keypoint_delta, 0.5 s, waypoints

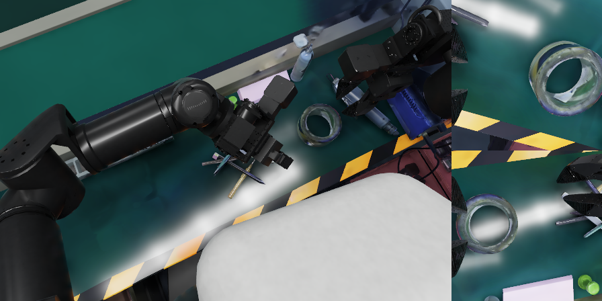R 261 694 271, -24 97 -7, -29 0 96, 29. L 130 779 168, 46 89 -1, 69 -36 -63, 28. Camera 846, 0 97 23, 100 0 0

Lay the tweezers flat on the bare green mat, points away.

R500500500499500504501500496 L464463552394544506382509501
